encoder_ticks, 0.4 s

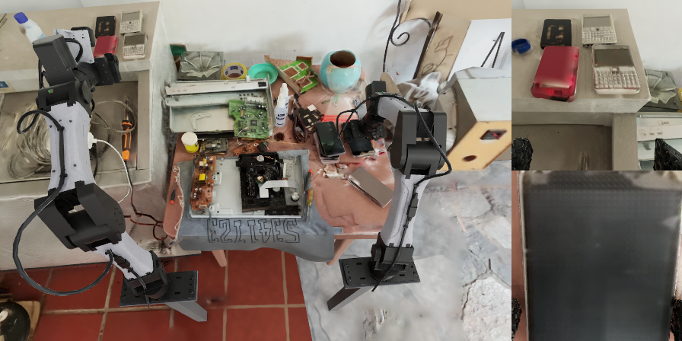R joints -8 123 90 -42 -3 -10, 459 -360 17, 25 2 -97, 5 -100 -1, 93. L joints 15 95 101 -28 14 5, 494 398 381, 93 -1 -36, -1 -100 1, 75. Camera -189 33 895, 53 -2 -85, -7 -100 -2
1962,3453,3071,1568,2010,1931,93,2214,3126,3199,1728,2206,2102,75

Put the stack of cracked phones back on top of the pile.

1961,3438,3088,1536,2012,1930,68,2214,3126,3199,1728,2206,2102,76
